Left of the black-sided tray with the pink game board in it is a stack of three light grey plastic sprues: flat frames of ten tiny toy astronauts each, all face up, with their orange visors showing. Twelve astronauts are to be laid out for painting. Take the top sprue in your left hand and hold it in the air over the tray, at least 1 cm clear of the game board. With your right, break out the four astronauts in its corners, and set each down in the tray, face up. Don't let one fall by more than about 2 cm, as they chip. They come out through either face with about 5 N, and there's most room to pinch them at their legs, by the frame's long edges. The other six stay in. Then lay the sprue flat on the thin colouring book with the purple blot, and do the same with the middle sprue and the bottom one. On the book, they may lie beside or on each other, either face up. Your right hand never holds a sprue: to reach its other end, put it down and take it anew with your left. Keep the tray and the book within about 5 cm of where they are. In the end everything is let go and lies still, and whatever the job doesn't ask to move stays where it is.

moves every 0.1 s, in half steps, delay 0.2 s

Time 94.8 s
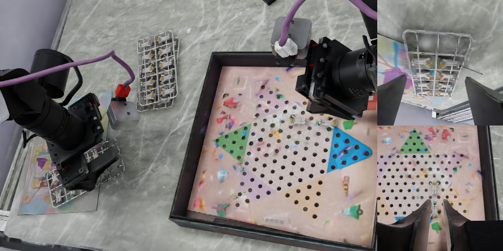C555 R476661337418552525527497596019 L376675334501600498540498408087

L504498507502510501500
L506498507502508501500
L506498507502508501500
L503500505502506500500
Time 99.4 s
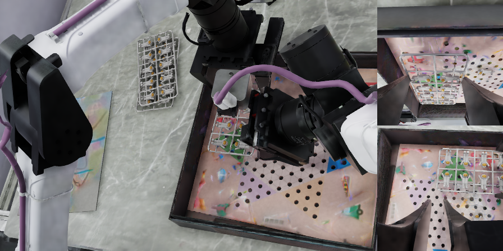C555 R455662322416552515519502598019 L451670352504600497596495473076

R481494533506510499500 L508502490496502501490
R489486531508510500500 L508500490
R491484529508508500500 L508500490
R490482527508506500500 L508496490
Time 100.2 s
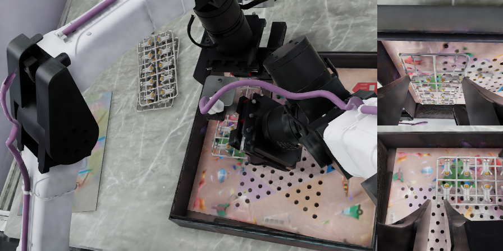C555 R452666323417554516522504598019 L452671351502600495596496473076

R491480523508504500500 L500494502
R496486516506504501500 L499496502
R499496506
hold
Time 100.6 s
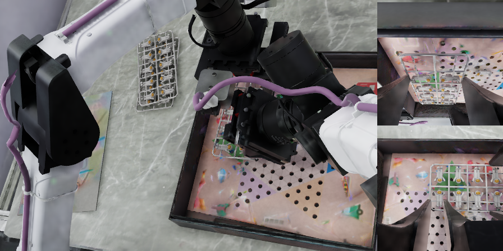C555 R451664326418553520523500597019 L452671350503600495596496473076

hold
R501502496
R501502496
R501502496
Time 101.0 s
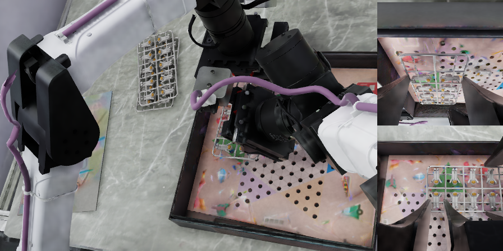C555 R451664326418553521524499597019 L452671350503600495596496473076

R501502496
R501502496
R501502496
R501502496
R501502496
R503510495496498499500
R503518495495498497500
R502524493493498498500
R502528493493498496500
R502530493491498496500
R502528493493498496500
R503522495493498498500
R503516495
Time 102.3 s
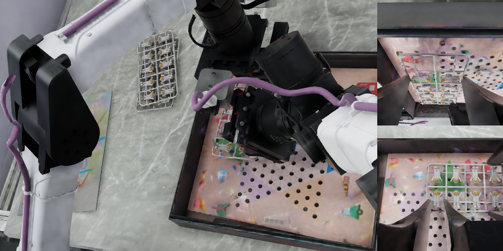C555 R451666326418554520524501597019 L452671350503600495596496473076

R503514495
R503514495
R501514496 L502496501
R501512496
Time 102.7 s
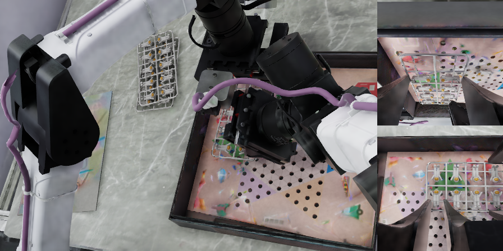C555 R451667326419555519524502597019 L452671350503600494596496473076

R501508496
R501504496
R501504498
R501502498
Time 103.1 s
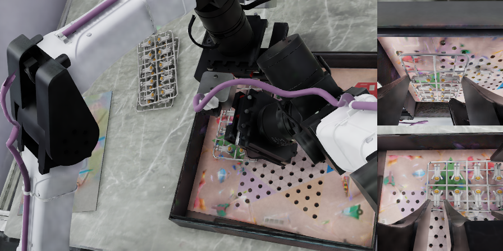C555 R451667326419555519524502597019 L452671350503600494596496473076

hold
hold
hold
hold
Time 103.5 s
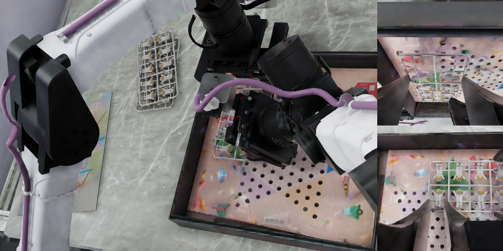C555 R451668325418555517523503597019 L452671350503600494596496473076

hold
hold
hold
R499496502
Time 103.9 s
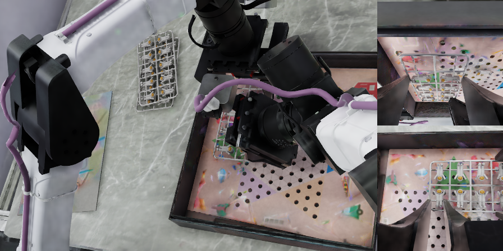C555 R451668325418555517523504597019 L452671350503600494596496473076

R499496502
R499498502
R501498504
R501496504
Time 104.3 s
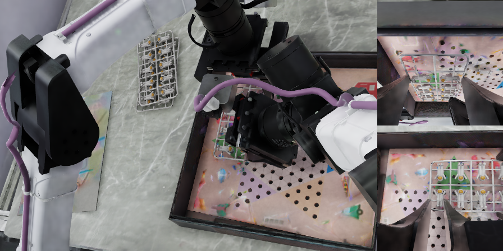C555 R451668325419556517523504597019 L452670350503600494596496473076

R501498504502502500481
R499498502502502500481
R500498500502500500489
R502500501500502500491 L503502503
R502500501500502500491
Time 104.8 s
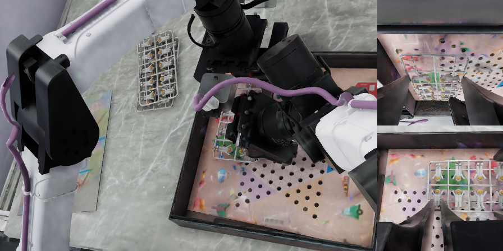C555 R451668325419555517523503597010 L452670350503600494596496473076

R500500500500502500491
R500490500502502501491
R500480502505502503491
R500470502502500501491
R502458500500500500491
R502450500
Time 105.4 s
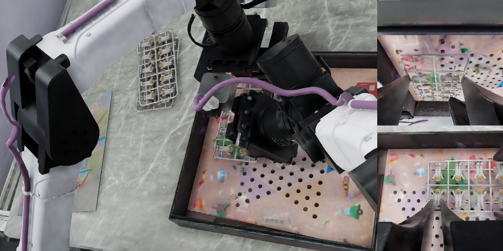C555 R451667325419556518523503597010 L452670350503600494596495473076

R500446500
R508448500
R515448502 L496502501
R539456507505500505491 L494502501
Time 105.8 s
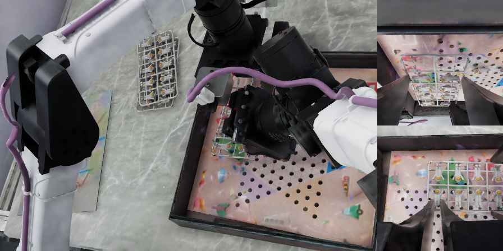C555 R452664325420557517524505597010 L453670350504600493596494473076

R563462513508502506491 L493504504
R580480524510502508491 L491504504
R582504523510502506491 L493504496
R558534517507498504491 L494502491
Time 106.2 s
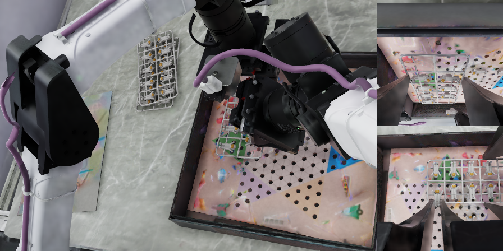C555 R459659328420556521527502596010 L453670351504600496596495473076

R537548516507496504491 L496502491
R514550513507494504491 L498502490
R504552509507494504491 L498502490
R501542504505494505491 L498502490
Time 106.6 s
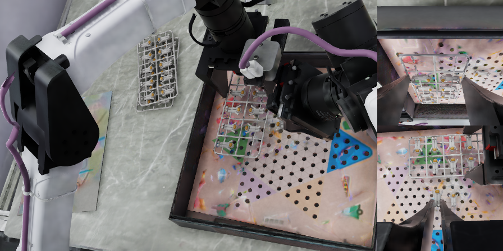C555 R468666331420556523529501596010 L453670351504600497596496473076

R500530502505496505491 L498502490
R500522502503496503491 L498502490
R500520500 L498502492
R500518500 L499502494
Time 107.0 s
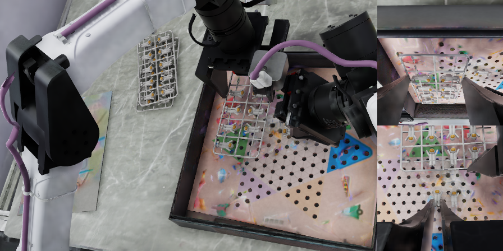C555 R468670331420556523528501596010 L453670351503600496596496473076

R500516500501498504491
R500512498
R501512498
R501510498
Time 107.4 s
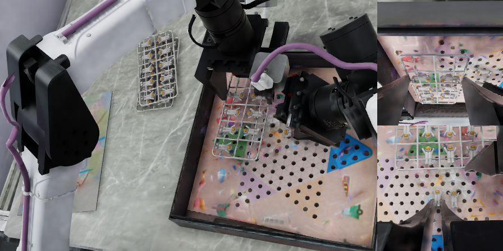C555 R468671331420556523528501596010 L452670350503600495596496473076

R501510498
R501510498
R501510498
R501508498
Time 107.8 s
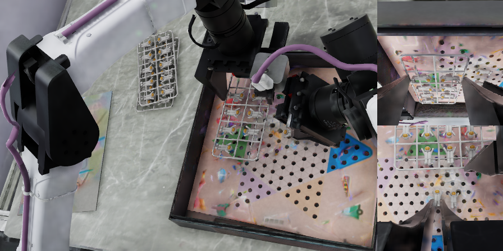C555 R468672331420555523528501596010 L452670350503600495596496473076

R500504498
hold
hold
hold
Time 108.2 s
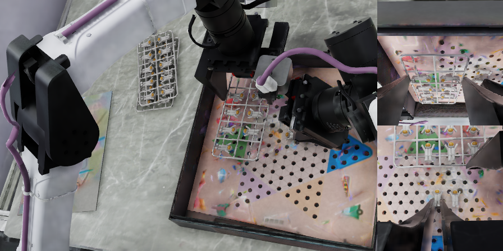C555 R468673331419554522528502596010 L452670350503600495596496473076

hold
hold
R502500500500500498514
R502500500500500498510
R501500498498500499508
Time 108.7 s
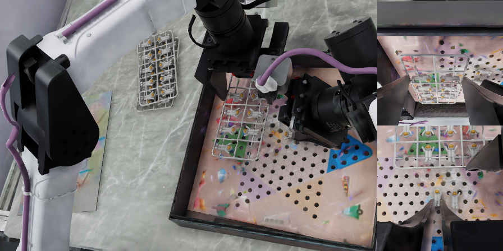C555 R468673331419554522527501596015 L452670350503600495596496473076

hold
hold
hold
R500492502502500500500
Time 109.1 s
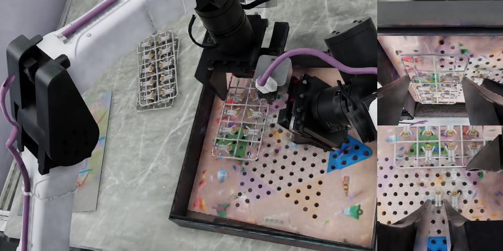C555 R468673331419554522527502596019 L452670350503600495596496473076

R499482504
R498470509509500502500
R497460511511500503500
R495438512513500503500
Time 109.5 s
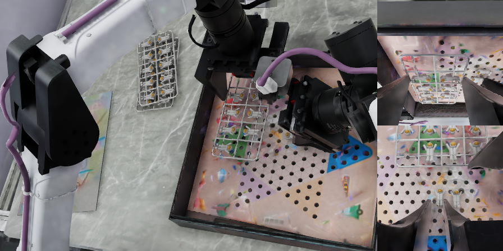C555 R468673330419555521527503596019 L452670350503600495596496473076

R495422512511500503500
R466420496509498504500
R436426483507498504500
R407448471
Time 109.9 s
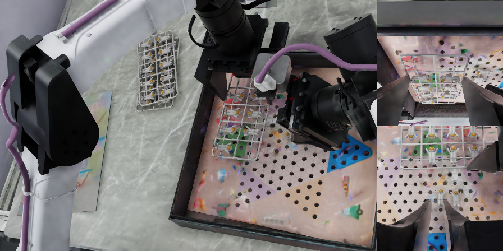C555 R468667331419554523527500596019 L452670350503600495596496473076

R387466466500500502500
R390474490
R399476517505508503500
R409478541505510505500
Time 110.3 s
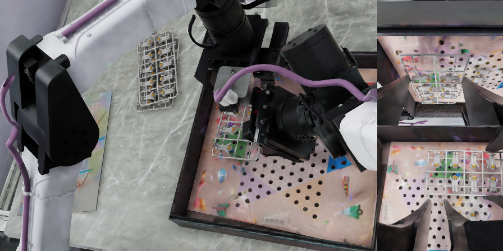C555 R453664322418554517521502598019 L452670350503600495596496473076

R417484547505510505500
R432490541505510503500
R441492535505510505500
R458492529505508505500
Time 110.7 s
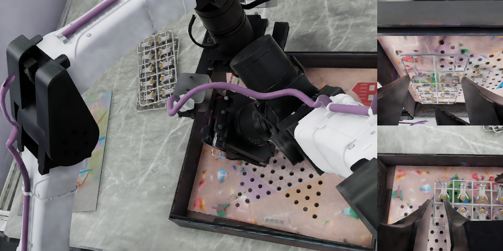C555 R442664326418555517522502598019 L452670350503600495596496473076

R471494524505508503500
R478492520505506503500
R480488519507506504500
R480486517507506504500
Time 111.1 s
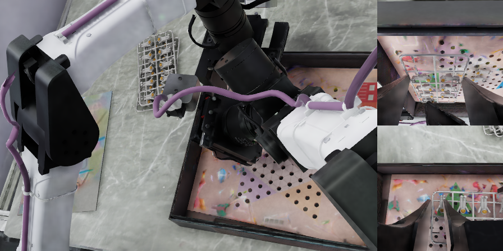C555 R439666327418555517523503597019 L452670350503600495596496473076

R481486517507506504500
R481486517507506504500
R481486515507504502500
R483486514507504502500
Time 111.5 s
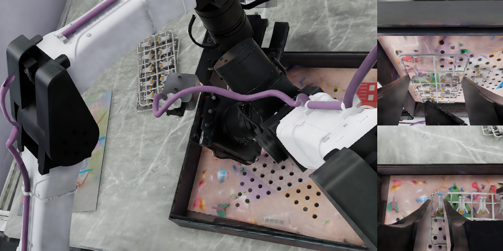C555 R439666327418555518524503597019 L452670350503600495596496473076

R484486512507504502500
R488488511505502503500
R494492508
R498494507
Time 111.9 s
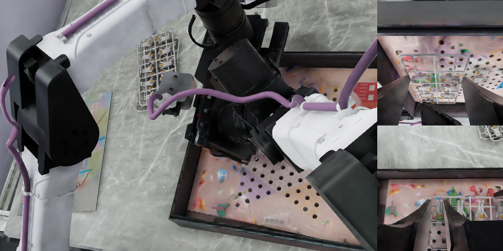C555 R437665328418554520525501597019 L452670350503600495596496473076

hold
hold
hold
hold
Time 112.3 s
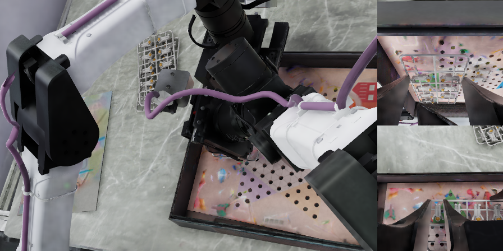C555 R437665329418553521525501597019 L452670350503600495596496473076

R502504500
R504508499
R504514499498500499500
R504518499
R501518498495500497500
R501516498
R501510498
R504506499
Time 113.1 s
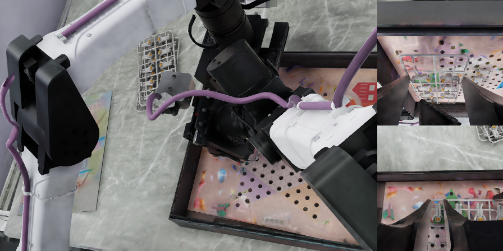C555 R437667329419555520525502597019 L452670350503600495596496473076

R504504499
R503504497
R501504498
R501504498
R501504498
R501504498
R501504498
R501504498
R501504498
R501504498
R501502498
R501502498500500500481
R501502498500500500481
R501502498500500500490
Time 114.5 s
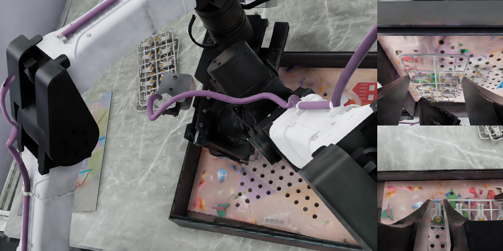C555 R437668329419555520525502597011 L453670350503600494596496473076

R501502498500500500490
R501502498500500500490
hold
R501492498
R501484498502500501490
R501472498500500502490
R501460498498500500490
R501450496
R501438496
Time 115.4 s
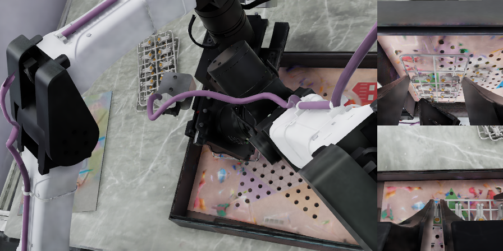C555 R437668329419555520525502597011 L453670350503600494596495473076

R513434495
R526436496
R560444493 L497500505
R593452494505500503490 L496502507
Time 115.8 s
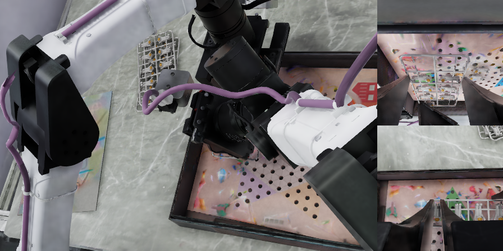C555 R438664328419556519525504597011 L453670349505600493596493474076

R633464490507500502490 L492504508505504503490
R660476490508504500490 L478510510504506509490
R648490492508500500490 L479510505500504508490
R621506489509492502490 L490504500
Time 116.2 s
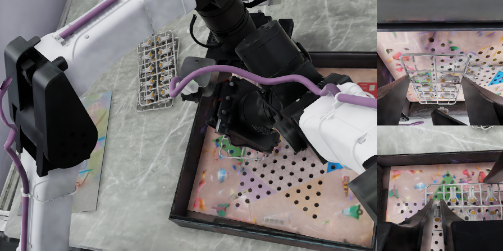C555 R455660329420555523530503595011 L454670350505600496596494473076

R585526496507488502490 L499496496
R566542500507488502490 L502490493497500497490
R536546497507488502490 L501472496499500496490
R517554494504488501490 L501456498501502494490
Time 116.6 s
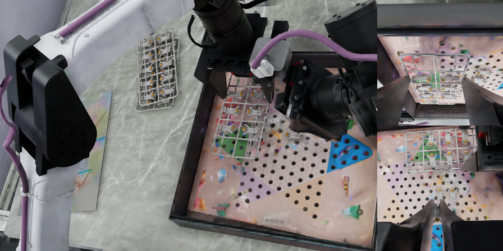C555 R473664331420554526532501595011 L452670351503600496596496472076

R504544491502490501490 L476438502501512496490
R501528496502492501490 L452422508502524493490
R500516498502494501490 L409422516503544495490
R501514498 L371434519503562497490
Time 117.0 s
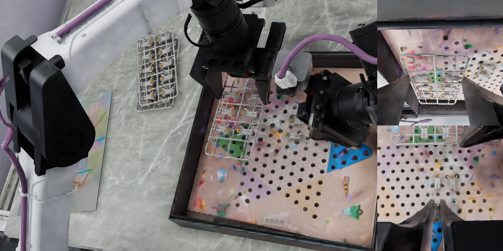C555 R474671330420555523529502596011 L448665351503600496594496465076

R501512496500496502490 L334464518500580502490
R501510496 L318486524499594504490
R501506494 L319498534502602501490
R502504493 L321500542504608499490
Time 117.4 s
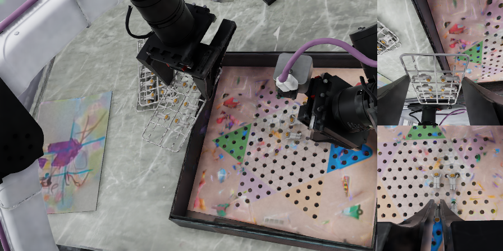C555 R474673330420555523529502596011 L420658353499600493578497438076

R502502493 L325510543506612499490
R502502493 L326518547508614498490
R501500494 L345540546508608498490
R501500496 L363560546506600499490
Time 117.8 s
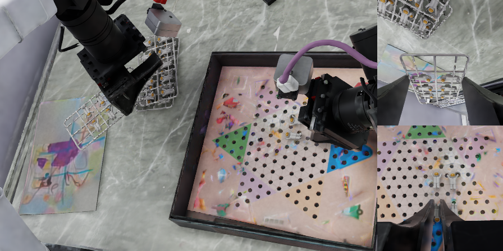C555 R474673330419555523529502596011 L389659356496600493543496410076

L400570545508586498490
L428572542508572498490
L462562540509552496490
L486552536509536496490
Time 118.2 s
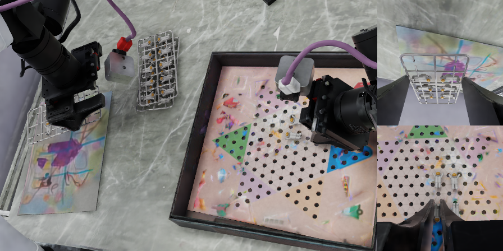C555 R474673329419554522527502596011 L370669358493600494508495400076

L503546528505522495490
L508546517499512494490
L508544508495506495490
L508544500491502496490
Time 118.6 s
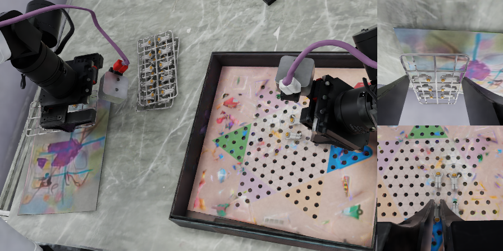C555 R474673329419554522527502596011 L368672362493600500496499400076

L509536496493500496490
L509530496493498496490
L509528496495498495490
L509526496495498495490
